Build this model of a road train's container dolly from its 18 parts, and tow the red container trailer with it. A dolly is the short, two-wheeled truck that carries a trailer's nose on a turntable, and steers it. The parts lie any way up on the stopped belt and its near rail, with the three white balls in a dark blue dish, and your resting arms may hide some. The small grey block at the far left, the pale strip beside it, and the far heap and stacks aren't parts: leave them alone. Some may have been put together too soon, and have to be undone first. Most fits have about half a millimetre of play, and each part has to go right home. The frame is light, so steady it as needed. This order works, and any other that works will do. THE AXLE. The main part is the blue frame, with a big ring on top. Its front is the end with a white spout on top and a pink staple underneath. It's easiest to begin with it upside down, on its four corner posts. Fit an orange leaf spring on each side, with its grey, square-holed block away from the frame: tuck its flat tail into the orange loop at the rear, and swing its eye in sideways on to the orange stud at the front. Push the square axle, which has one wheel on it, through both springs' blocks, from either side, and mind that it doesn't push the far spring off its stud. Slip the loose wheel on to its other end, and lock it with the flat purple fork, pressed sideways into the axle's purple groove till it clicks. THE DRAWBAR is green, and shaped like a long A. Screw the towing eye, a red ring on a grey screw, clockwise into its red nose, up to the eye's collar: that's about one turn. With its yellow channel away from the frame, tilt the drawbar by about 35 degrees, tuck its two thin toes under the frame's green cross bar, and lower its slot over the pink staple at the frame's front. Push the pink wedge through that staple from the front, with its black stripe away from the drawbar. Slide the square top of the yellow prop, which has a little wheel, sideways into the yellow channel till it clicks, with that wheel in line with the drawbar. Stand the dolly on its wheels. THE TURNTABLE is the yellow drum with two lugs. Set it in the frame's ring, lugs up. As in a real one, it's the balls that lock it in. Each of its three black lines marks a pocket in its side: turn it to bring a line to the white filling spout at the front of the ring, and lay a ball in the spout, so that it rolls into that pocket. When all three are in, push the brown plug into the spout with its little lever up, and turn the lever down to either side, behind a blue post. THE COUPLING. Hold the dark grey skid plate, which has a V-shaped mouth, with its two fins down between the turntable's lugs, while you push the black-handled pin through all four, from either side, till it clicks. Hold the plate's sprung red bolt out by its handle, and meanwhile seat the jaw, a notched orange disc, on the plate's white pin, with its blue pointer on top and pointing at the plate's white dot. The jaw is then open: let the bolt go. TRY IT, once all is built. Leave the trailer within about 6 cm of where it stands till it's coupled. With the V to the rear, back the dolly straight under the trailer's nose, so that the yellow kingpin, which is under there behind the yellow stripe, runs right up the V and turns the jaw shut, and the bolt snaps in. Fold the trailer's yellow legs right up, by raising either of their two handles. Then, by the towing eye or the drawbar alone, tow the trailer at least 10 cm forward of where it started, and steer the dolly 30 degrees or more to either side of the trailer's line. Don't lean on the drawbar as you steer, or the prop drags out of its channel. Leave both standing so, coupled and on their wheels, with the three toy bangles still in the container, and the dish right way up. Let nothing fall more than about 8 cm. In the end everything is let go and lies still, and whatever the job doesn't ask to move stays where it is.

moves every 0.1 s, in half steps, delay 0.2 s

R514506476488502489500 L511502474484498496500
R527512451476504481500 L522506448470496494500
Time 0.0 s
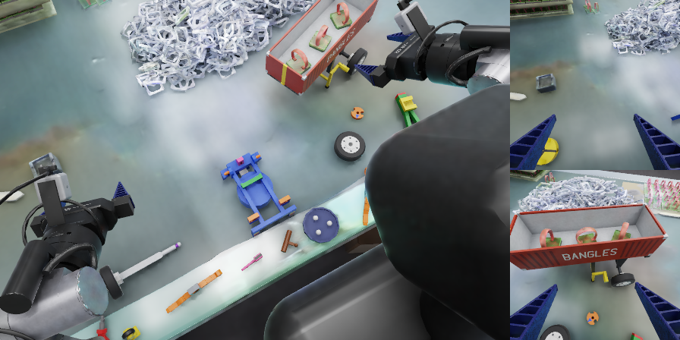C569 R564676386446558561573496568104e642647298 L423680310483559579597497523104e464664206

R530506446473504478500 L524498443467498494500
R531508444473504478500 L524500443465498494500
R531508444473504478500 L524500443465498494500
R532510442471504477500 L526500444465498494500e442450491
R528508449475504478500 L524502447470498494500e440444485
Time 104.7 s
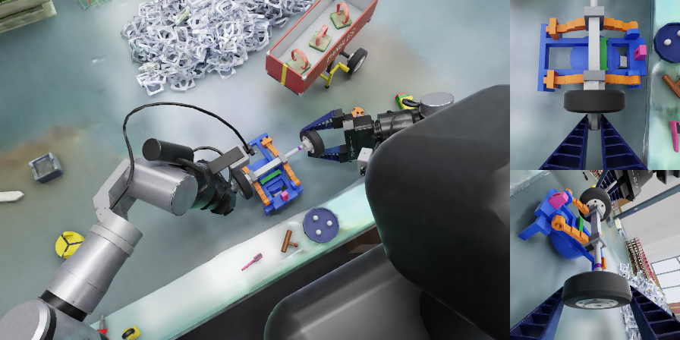C569 R530713348404525490473413542076e629651310 L489713319543586527555499417017e437635242

R497498501502500501490
R496498504
R497498505
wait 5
R495500497
R491500495
R488500492
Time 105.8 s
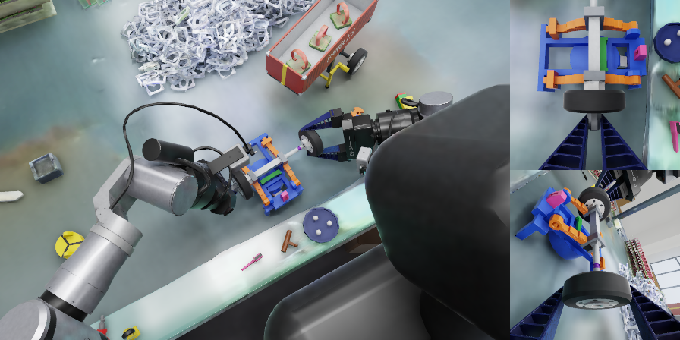C569 R529712348404525490473413542076e629651311 L489713319543586527555499417017e437635242

R489502490
R488502487
R490502488
R489502490
R488502489
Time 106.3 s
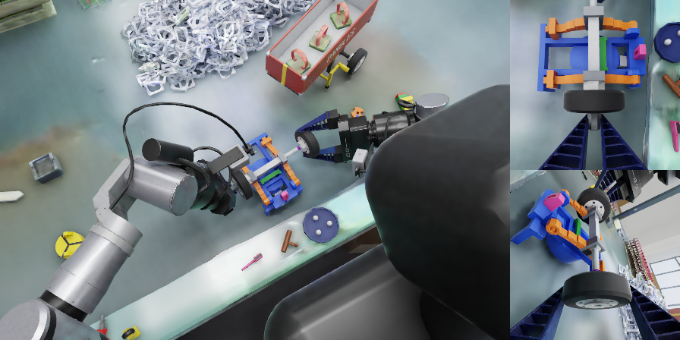C569 R527712347404525490474413541076e629651310 L489713319543586527555499417017e437635242

R488502489
R489502490
R489502490
R489502490501500498490
R489502490
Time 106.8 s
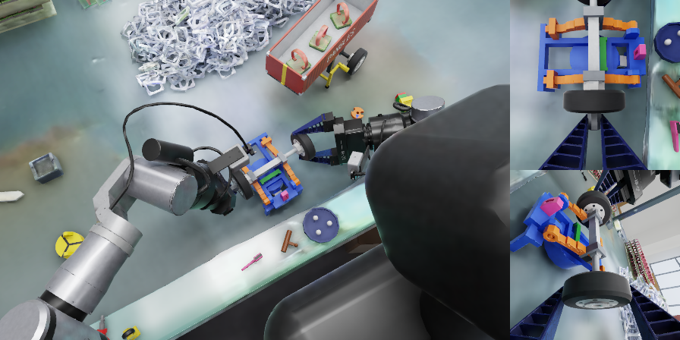C569 R524712345404525490474413541076e628652310 L489713319543586527555499417017e437635242

R490500488
R492502489
R491502491
R489502490
R489502490
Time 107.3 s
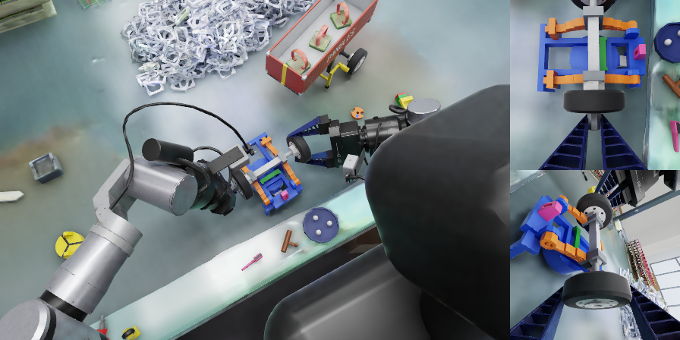C569 R522712344404525491473413541076e628652310 L489713319543586527555499417017e437635242

R488502489
R488502489
R489500490
R489500490
R488502489
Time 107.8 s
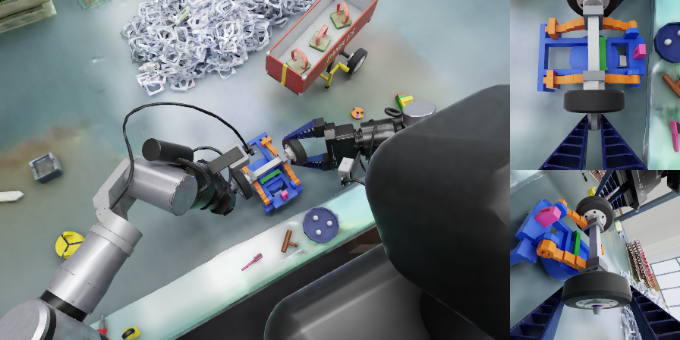C569 R519712342404525491473413541076e628653309 L489713319543586527555499417017e437635242

R488502489
R488500489
R500500500
R500500500
hold
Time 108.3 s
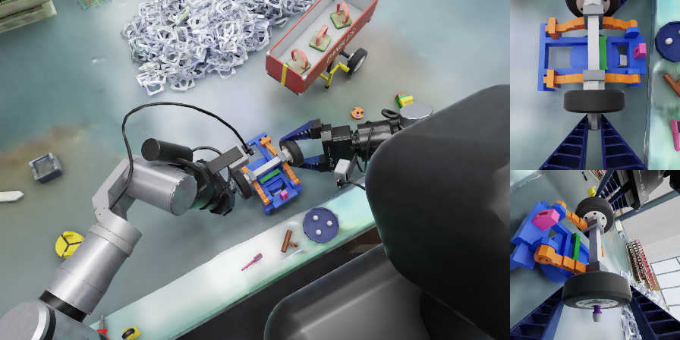C569 R518712342404526491473413541076e627653309 L488713319542587527555499417017e437635242

hold
hold
R498500499500502500514
R498500499500502500512
R499500497500500500510
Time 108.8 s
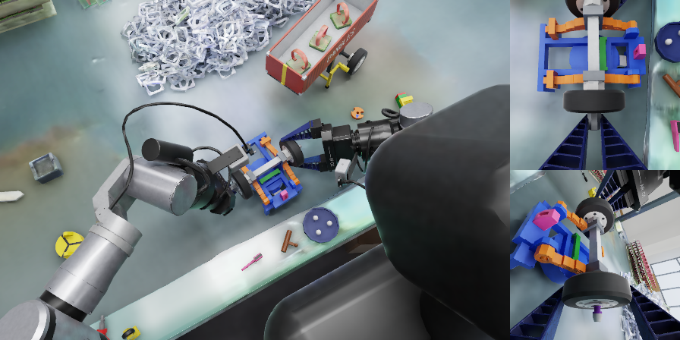C569 R518712342404526491473413541076e627653309 L489713319542587527555499417017e437635242

hold
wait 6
R524494501
R549488505
R560484510
R556482508
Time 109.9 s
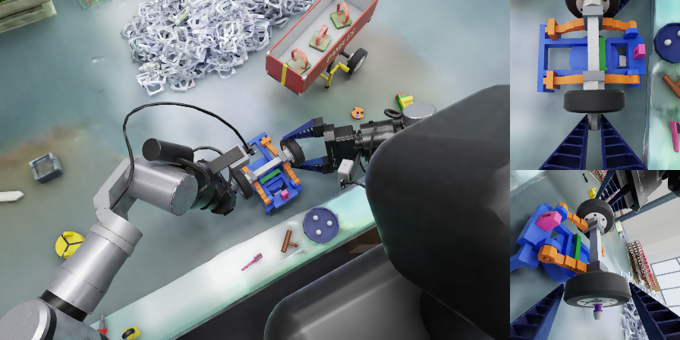C569 R523712342404526491473413541086e631651309 L489713319543586527555499417017e437635242

R558488500512498490500
R560494492523496480500
R558492487526494480500
R555492485526492480500
R556494488525492477500
